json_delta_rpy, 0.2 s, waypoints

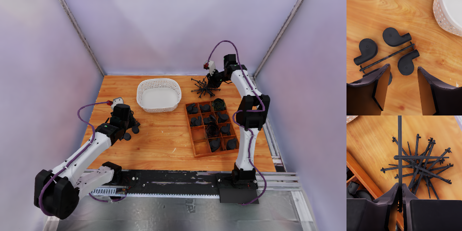R 541 -194 126, 38 61 -70, 87 -48 6, 5. L 280 268 126, 74 19 -65, 32 -94 10, 40. Camera -110 -2 853, 51 3 -86, 2 -100 -2

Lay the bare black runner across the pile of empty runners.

{"right": {"position": {"x": 18.3, "y": -20.8, "z": -29.6}, "rotation": {"roll": 0.6, "pitch": 3.3, "yaw": -6.6}, "grip": 0.00}, "left": {"position": {"x": -10.4, "y": 19.5, "z": -0.7}, "rotation": {"roll": 5.5, "pitch": -5.4, "yaw": 2.6}}}
